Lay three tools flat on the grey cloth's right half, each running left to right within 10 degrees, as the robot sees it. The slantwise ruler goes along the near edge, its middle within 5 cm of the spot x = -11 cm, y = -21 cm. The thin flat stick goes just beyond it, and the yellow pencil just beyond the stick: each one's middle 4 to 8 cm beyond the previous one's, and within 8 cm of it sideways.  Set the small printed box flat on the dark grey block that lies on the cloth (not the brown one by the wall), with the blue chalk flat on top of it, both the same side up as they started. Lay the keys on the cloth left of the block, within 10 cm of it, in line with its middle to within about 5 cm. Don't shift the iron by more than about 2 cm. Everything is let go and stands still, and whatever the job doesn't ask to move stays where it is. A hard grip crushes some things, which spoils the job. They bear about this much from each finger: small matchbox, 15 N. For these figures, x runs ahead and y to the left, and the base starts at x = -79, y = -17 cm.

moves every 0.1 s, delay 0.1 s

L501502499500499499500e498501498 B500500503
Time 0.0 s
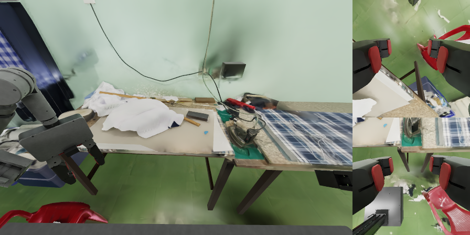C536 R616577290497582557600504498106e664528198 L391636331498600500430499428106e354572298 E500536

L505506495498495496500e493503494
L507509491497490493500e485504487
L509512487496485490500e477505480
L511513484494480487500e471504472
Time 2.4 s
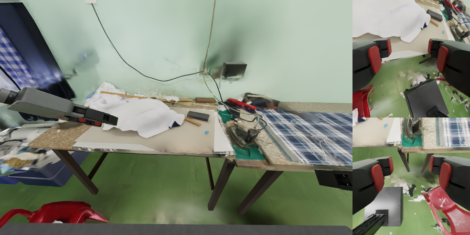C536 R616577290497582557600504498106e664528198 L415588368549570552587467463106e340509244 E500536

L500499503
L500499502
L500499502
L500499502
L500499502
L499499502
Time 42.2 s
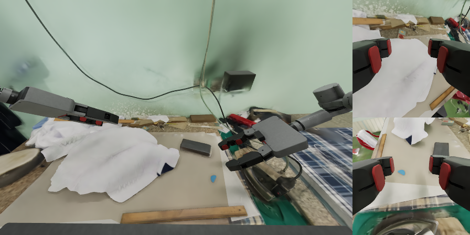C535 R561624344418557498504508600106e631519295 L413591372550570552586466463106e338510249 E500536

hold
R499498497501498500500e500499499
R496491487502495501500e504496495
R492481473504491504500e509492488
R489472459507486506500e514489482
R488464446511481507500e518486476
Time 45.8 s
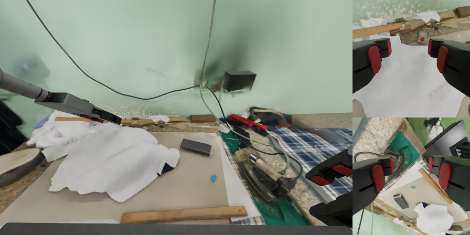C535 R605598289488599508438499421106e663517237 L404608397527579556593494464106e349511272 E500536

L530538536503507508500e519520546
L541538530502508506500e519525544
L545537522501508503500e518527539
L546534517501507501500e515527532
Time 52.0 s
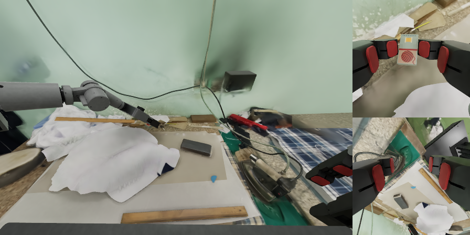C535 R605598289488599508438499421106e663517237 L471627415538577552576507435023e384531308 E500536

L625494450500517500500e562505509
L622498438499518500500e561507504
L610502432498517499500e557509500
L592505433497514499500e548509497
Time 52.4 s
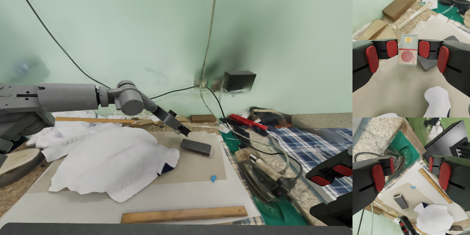C535 R605598289488599508438499421106e663517237 L521626390550577540557506418023e406533310 E500536

L568505443497510499500e538508496
L540504464498506500500e522505497
L514502487e509502499
L502500498500501500505
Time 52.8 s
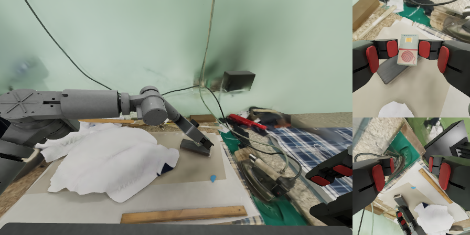C535 R605598289488599508438499421106e663517237 L540627374554578532548503413022e418535309 E500536

hold
hold
hold
hold
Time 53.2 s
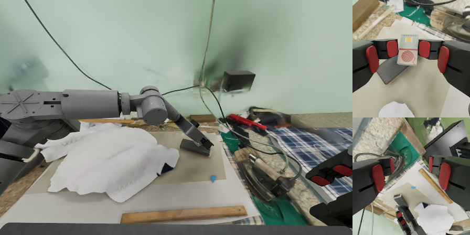C535 R605598289488599508438499421106e663517237 L539627374554578532548503412022e419536309 E500536

L503504501500502500500
L505508502500504500500
L505509503500504500500
L505509502499503500500
L504508502500503500500
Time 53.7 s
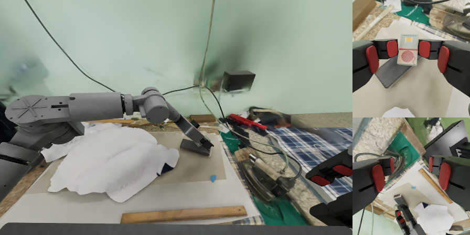C535 R605598289488599508438499421106e663517237 L541630376555578529544503410022e420540310 E500536

L504507501500503500500
L503506502500503500500
L503506501
L503505501499502500500
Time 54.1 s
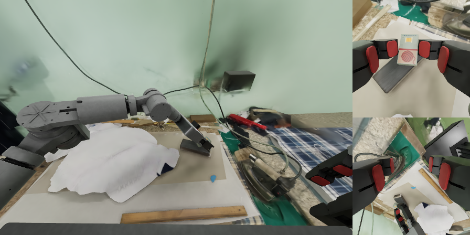C535 R605598289488599508438499421106e663517237 L543633377556578528540503409022e422544310 E500536

L503505501499503500500
L502505500
L501503500
L501502500
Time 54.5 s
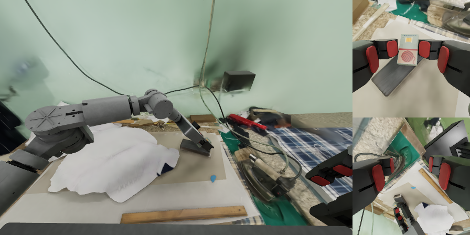C535 R605598289488599508438499421106e663517237 L544634377557578525538502407022e423547310 E500536

L500503500
L500504500
L500503500
L500503500
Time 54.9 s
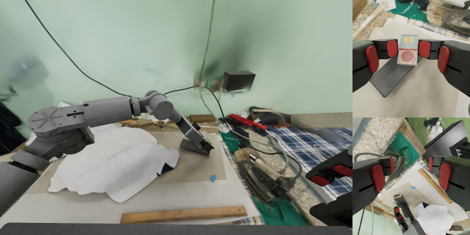C535 R605598289488599508438499421106e663517237 L544636376557578525537502407022e423547310 E500536

L500503500
L500502500
L500502501
L500503501
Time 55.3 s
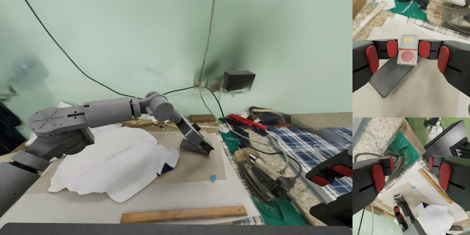C535 R605598289488599508438499421106e663517237 L544637376557578525537502407022e423548310 E500536

L500503500
L500502500
L500502500
L500502500
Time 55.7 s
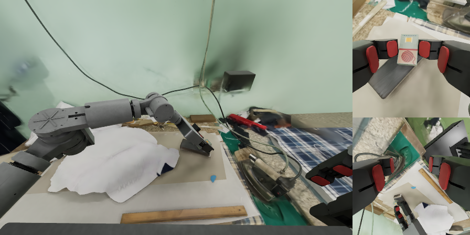C535 R605598289488599508438499421106e663517237 L544638376557578525537502407022e423548310 E500536

L500502500
L500502501
hold
hold
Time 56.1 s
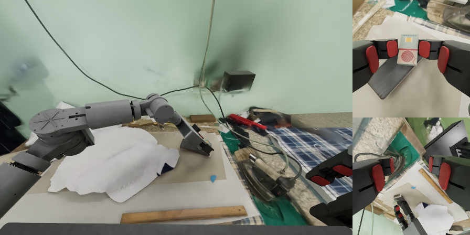C535 R605598289488599508438499421106e663517237 L544638377557578525537502407022e423549310 E500536

hold
hold
L500499499500500500540
L500497500500500500540
L500495500500500500540
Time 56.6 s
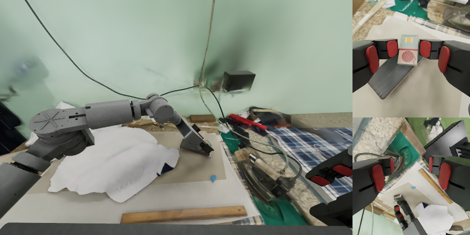C535 R605598289488599508438499421106e663517237 L544638376557578525537502407055e423549310 E500536

L499494500500500500532
L499493500500500500523
L500492500
L500489500500500500531
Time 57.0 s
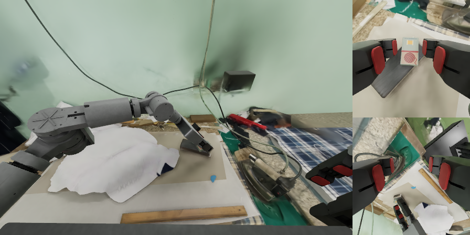C535 R605598289488599508438499421106e663517237 L544636376557578525538502407089e423547310 E500536

L500487500500500500519
L498486499500500500506
L496487498
L495487497
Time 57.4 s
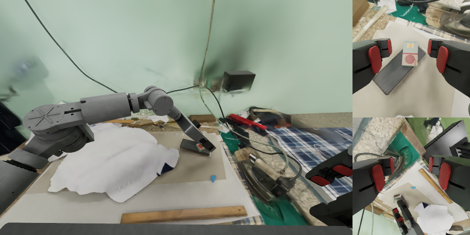C535 R605598289488599508438499421106e663517237 L543629376557578525537502407106e422544310 E500536

L495487498
L495486498
L495486498
L495487498
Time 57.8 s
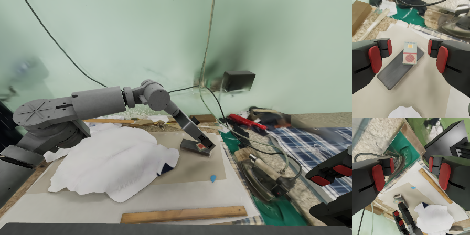C535 R605598289488599508438499421106e663517237 L541624375557578525537502407106e420541310 E500536

L497493499
hold
hold
hold
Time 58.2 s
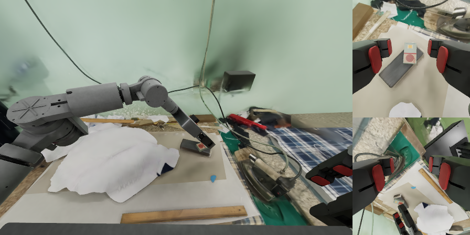C535 R605598289488599508438499421106e663517237 L540623375557578525537502407106e419540310 E500536

L501500500e498500500
L506500498501502498500e498500501
L512500495502503497500e496501501
L517500493502504496500e497502501
L522499491502505494500e497503502
L526499488503506493500e496503502
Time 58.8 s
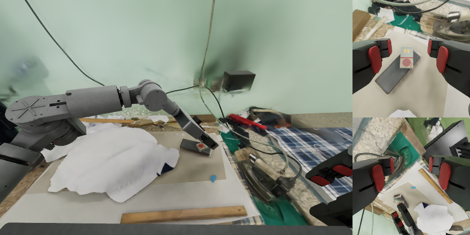C535 R605598289488599508438499421106e663517237 L547622372564574524532503405106e418540310 E500536

L527499486503506492500e495503502
L528498484503506491500e494504502
L528498482503506490500e494505503
L527497481503506489500e494505503
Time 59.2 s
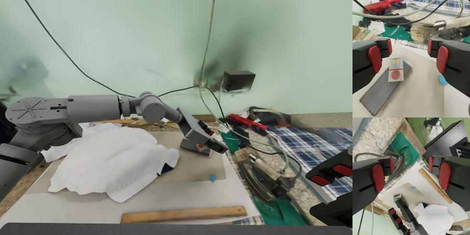C535 R605598289488599508438499421106e663517237 L559621365574564520524503403106e415542311 E500536

L524496481502505488500e493505503
L520495482502503488500e493505503
L516495484502502488500e493506503
L511495487501500488500e492507503
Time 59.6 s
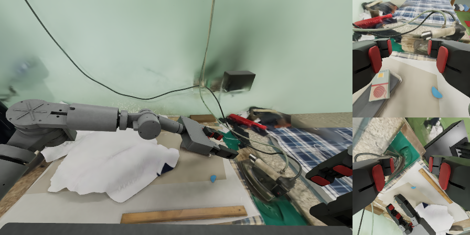C535 R605598289488599508438499421106e663517237 L568620356586549517518503402106e412544312 E500536

L505496491501498488500e492506503
L499495495502497488500e491508503
L492497501500495489500e490508503
L487497506501493490500e491507503
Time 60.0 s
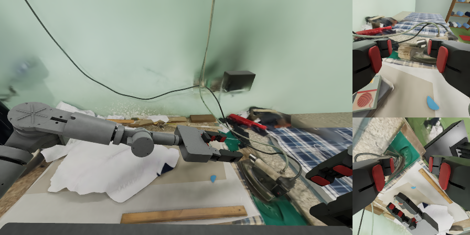C535 R605598289488599508438499421106e663517237 L567618354592534521523500403106e409546314 E500536

L481499509501492491500e491507502
L476502513501491493500e492507502
L471504516501490494500e492506502
L468506517501489495500e493506502
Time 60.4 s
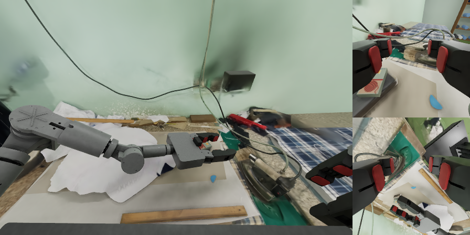C535 R605598289488599508438499421106e663517237 L558619358591523533535498406106e405549315 E500536

L466506517501489496500e493506501
L465508518501489498500e493505501
L465508517501490499500e494505501
L467508515501491499500e495504501
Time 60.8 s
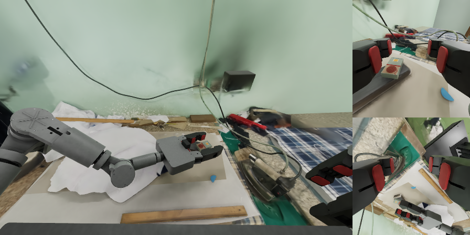C535 R605598289488599508438499421106e663517237 L544622366586519547549497413106e403551315 E500536

L470508513501492500500e496504501
L475507509501493501500e496504501
L482504507501495500500e497503500
L489503504e499502500
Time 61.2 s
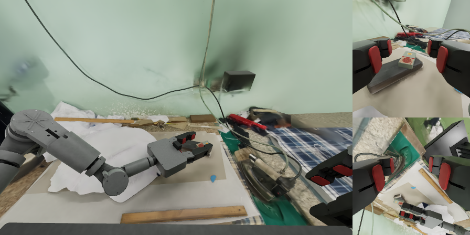C535 R605598289488599508438499421106e663517237 L533625370581518556557499418106e401553316 E500536

L496501501e500500500
hold
hold
hold
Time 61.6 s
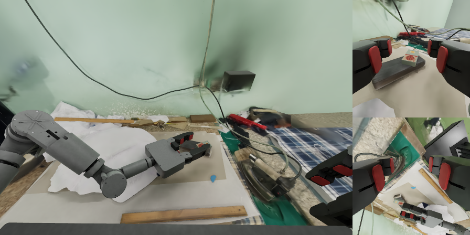C535 R605598289488599508438499421106e663517236 L532626370580519556558499418106e401553315 E500536

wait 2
B496499500
B491497500
B487495500
B483494500
B482493500
B482492500
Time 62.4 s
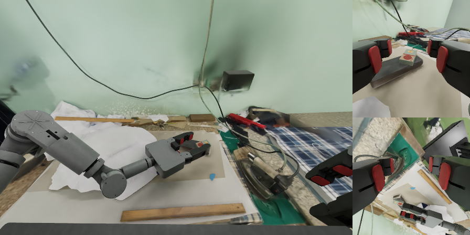C535 R607599288488599508439499421106e666517236 L533626368580519557558499419106e403554312 E500536

B482492500
B482492500
B482492500
B482493500
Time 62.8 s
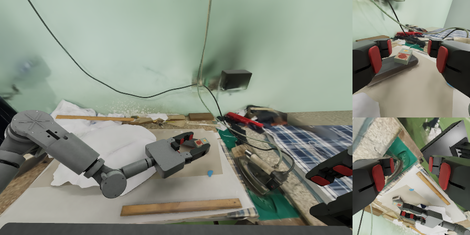C534 R605596285488599508438499422106e664514233 L532624367581519556557499418106e401551312 E500536

B482493500
B482493500
B482492500
B481492500
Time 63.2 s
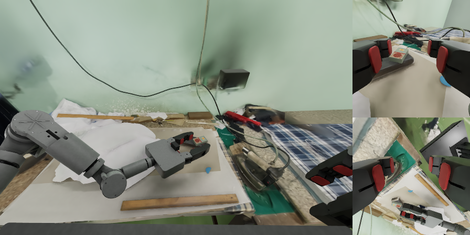C536 R606598287488599508440499420106e666517236 L532626367579519558559499419106e402553310 E500536

B481492500
B481492500
B482492500
B482493500
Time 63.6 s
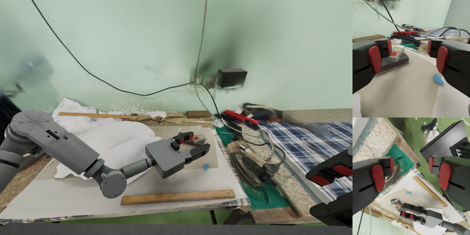C535 R601599289488599508439499421106e660518238 L527627369580519557559499419106e397554313 E500536

B482493500
B482493500
B482492500
B482492500
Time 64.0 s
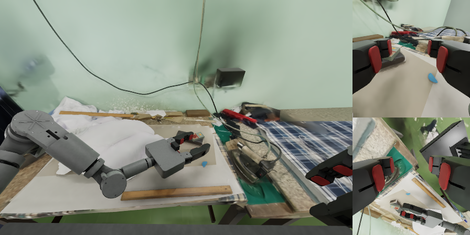C536 R607598287488599508439499421106e666516236 L533626368580519557558499419106e402553312 E500536

B482492500
B482492500
B482493500
B482493500
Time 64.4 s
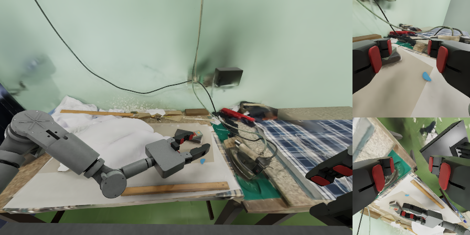C534 R604597286488599508438499422106e662516233 L531625368581519556557499418106e400552314 E500536

B481493500
B481492500
B481492500
B482492500
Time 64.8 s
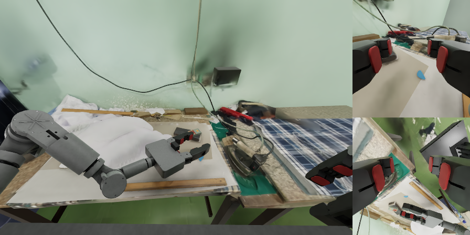C535 R606597289488599508439499421106e665516238 L532625370580519557558499419106e402552313 E500536

B482492500
B482493500
B482493500
B482493500
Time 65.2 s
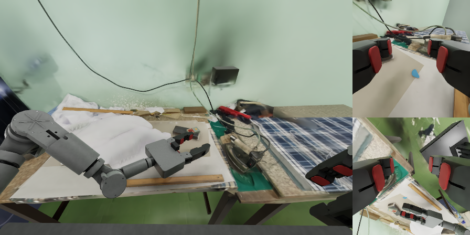C535 R605598288488599508439499421106e664516237 L531626369580519557558499419106e401553313 E500536

B482492500
B482492500
B486494500
B491496500
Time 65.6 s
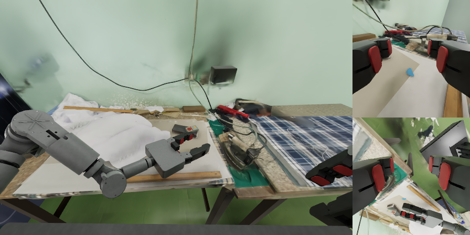C536 R604599288488599508438499422106e662518236 L531627369581519556557499418106e400554316 E500536

B495498500
hold
hold
hold
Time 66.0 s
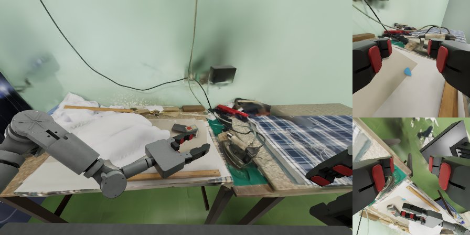C536 R604599289488599508438499422106e662518237 L531627370581519556557499418106e401556316 E500536

L500503500501498500500e504504500
L499510498502495501500e509517501
L496520495502492502500e512530500
L491528492501490503500e515537498
L488531491500490504500e514536497
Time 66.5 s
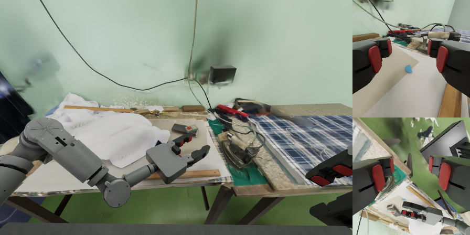C536 R604599289488599508438499422106e662518237 L529634369574518565566502425106e404564316 E500536

L490522493500493504500e509525497
L496509497500497502500e504510498
L499502499
hold
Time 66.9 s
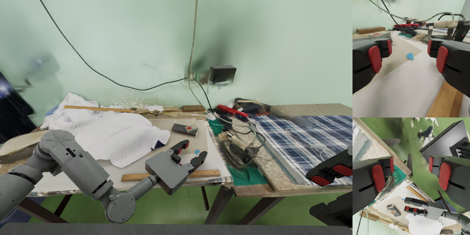C536 R604599289488599508438499422106e662518237 L527640367569521569570504429106e407572315 E500536

hold
hold
L503503503
L505506505
L505506506e495515498
